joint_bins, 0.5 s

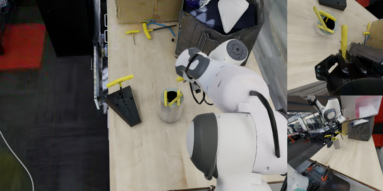R joints -14 9 4 -129 30 159 43, 628 -101 266, 43 11 -89, 88 14 45, 19. Camera -76 181 1197, 56 -4 -83, -9 -100 -1

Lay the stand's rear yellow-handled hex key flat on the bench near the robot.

111 121 128 113 174 132 70 0
